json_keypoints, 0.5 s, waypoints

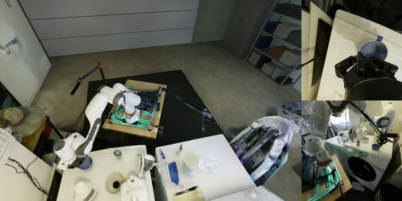R 655 -196 50, -1 0 -100, -69 72 0, 4. Camera 948 446 1206, -69 -16 -71, -22 97 0
{"arm": {"points": [655.8, -195.1, 170.3, 663.4, -204.5, 50.3, 646.5, -186.9, 50.3]}}

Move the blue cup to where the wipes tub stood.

{"arm": {"points": [663.4, -191.6, 167.6, 680.2, -208.5, 47.6, 646.7, -173.7, 47.7]}}
